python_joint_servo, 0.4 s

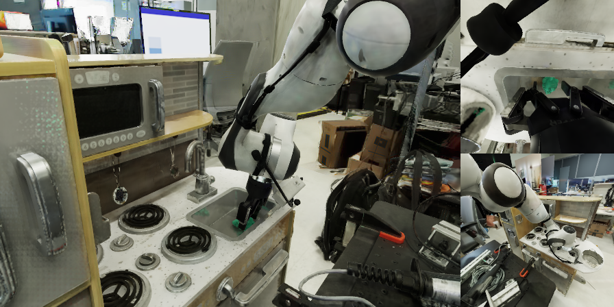R joints -1 81 -19 -74 60 156 -63, 660 -220 30, 21 2 -98, -11 99 0, 62. Camera 235 408 533, 58 -73 -36, -77 -64 4
arm.servo_j([-0.019, 1.412, -0.340, -1.285, 1.042, 2.724, -1.098])
arm.gripper.move(0.062)

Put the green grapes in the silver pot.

arm.servo_j([-0.025, 1.422, -0.333, -1.270, 1.041, 2.727, -1.105])
